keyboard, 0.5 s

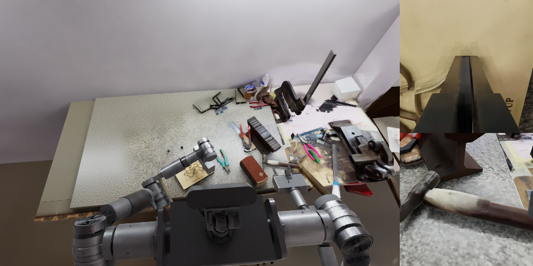R 428 1161 487, -7 41 91, 100 -2 9, 80. L -4 1205 516, 0 100 0, 53 0 -85, 0. Camera 1246, -2 85 53, 100 2 0

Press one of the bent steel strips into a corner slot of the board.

L> f3
